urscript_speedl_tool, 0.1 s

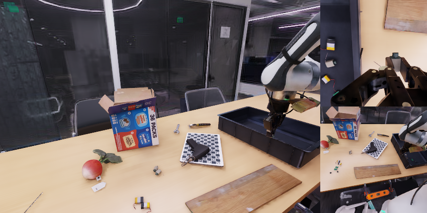R 486 352 620, -1 100 2, -87 0 -49, 18. Camera 506, -1 32 95, 100 2 0

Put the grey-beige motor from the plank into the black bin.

speedl(in_tool([-0.025, -0.146, -0.011, 0.01, 0.00, -0.17]), a=5)
rq_move(254)
